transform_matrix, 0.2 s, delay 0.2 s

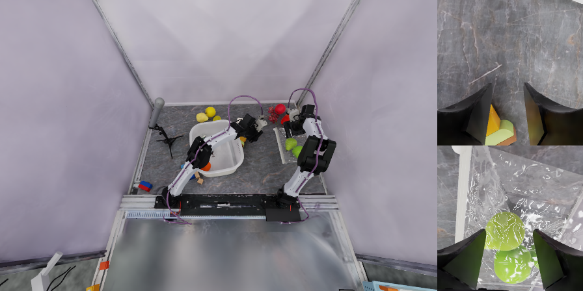R 397 -424 94, 43 2 -90, 27 -96 11, 65. L 397 -193 72, 28 -69 -67, -93 -38 0, 40. Camera -165 11 957, 49 3 -87, 1 -100 -3
right matrix: 0.863 0.268 0.428 0.397 0.288 -0.957 0.018 -0.424 0.414 0.108 -0.904 0.094; gripper: 0.065
left matrix: 0.253 -0.927 0.278 0.397 -0.622 -0.376 -0.687 -0.193 0.741 0.001 -0.671 0.072; gripper: 0.040

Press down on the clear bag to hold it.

right matrix: 0.880 0.329 0.343 0.373 0.314 -0.944 0.099 -0.395 0.356 0.021 -0.934 0.072; gripper: 0.064
left matrix: 0.252 -0.927 0.278 0.397 -0.621 -0.375 -0.688 -0.193 0.742 0.001 -0.671 0.072; gripper: 0.039
